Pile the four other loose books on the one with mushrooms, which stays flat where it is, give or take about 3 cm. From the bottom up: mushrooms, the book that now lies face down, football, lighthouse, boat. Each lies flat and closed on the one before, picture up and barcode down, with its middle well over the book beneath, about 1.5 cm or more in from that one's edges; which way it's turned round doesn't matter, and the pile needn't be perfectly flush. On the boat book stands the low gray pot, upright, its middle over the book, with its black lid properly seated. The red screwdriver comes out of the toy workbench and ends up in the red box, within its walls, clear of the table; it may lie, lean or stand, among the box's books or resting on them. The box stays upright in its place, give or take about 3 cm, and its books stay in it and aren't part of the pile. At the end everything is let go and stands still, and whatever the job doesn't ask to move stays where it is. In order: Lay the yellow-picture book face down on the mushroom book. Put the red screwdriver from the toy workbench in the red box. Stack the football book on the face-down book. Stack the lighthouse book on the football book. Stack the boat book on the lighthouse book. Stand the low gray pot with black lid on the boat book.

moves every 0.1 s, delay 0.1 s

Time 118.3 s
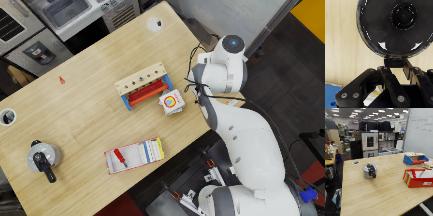C580 R558732333504600503565500424027e555624218

hold
R500502499
R500502499
R500502500
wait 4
R489494494
R478488487500501500490
R468482480
R461477474500503501490
R460476472500503501490
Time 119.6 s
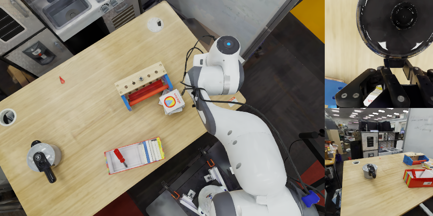C580 R551730329505600503564499423027e556623215

R461478470500503501490
R461482469500503501490
R462485469500503501490
R461488469
R461491469500503501490
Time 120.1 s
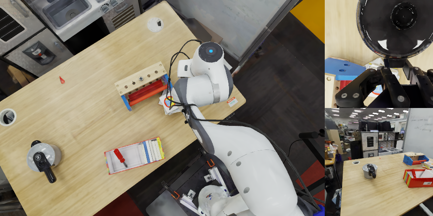C580 R535723320505600503562499422027e559620207

R461493469
R461495469
R461497470500503500490
R462498470500503500490
R462502471500503500490
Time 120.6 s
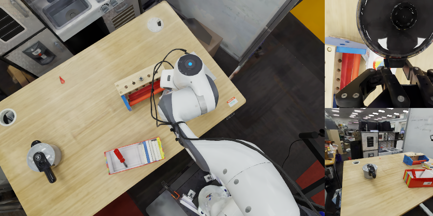C580 R520722309504600503560500420027e561619202

R463505471500503500490
R463507473500503500490
R465515476501503500490
R467521479501503500490
R476520485502503500490
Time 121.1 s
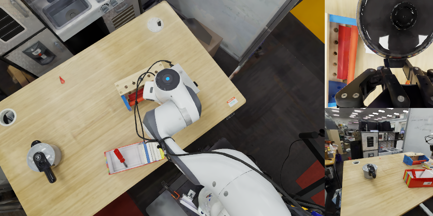C580 R506726298504600501558499419027e560618200

R483521492502503500490
R488521497
R492521502
R494521503
R496521504
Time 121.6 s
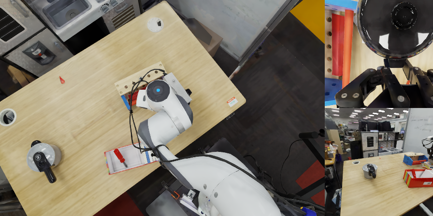C580 R502733294505600502557499418027e558618201

R496521505
R496516505
R496511505
R496506505
R496503505
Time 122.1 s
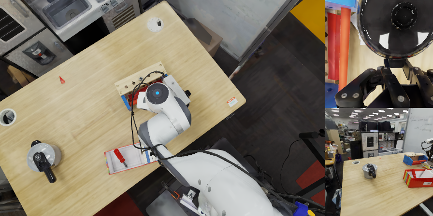C580 R501737295505600503557499418027e556619202

R496503503500501501538
R496503502500501501538
R496503501499500501538
R497502500499500500530
R497494499499500500521
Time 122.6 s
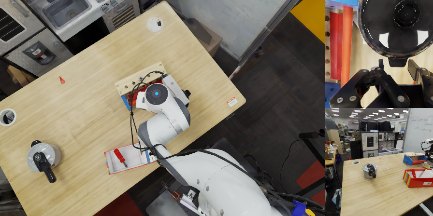C580 R500738295505600503556500417054e555619202

R496486499499500500512
R495477498
R495469495
R495454492
R494442490
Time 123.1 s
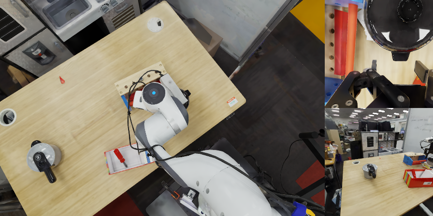C580 R497733295504600504557501418066e557619201

R495437489
R496438489
R500456491
R503474494
R505489496
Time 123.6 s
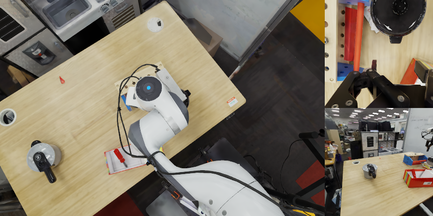C580 R494714293502600504556502418066e561618197

R506497496
R506498497
R505498497
R504497498
R502497499
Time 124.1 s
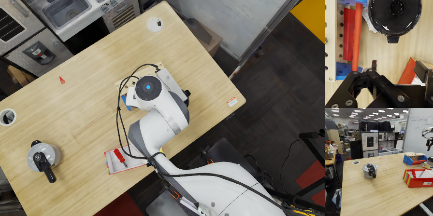C580 R495714292504600502556500417066e562618196

R501497500
hold
hold
hold
hold
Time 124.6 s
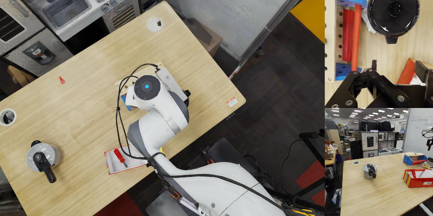C580 R495713292505600502557499418066e562618196

hold
hold
hold
hold
hold
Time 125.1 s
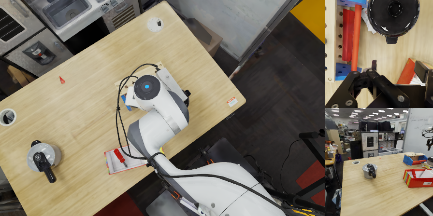C580 R495713292505600502557499417066e562618196

hold
hold
hold
hold
hold
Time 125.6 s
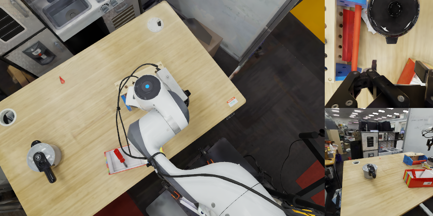C580 R495713292505600502556499417066e562618196

done
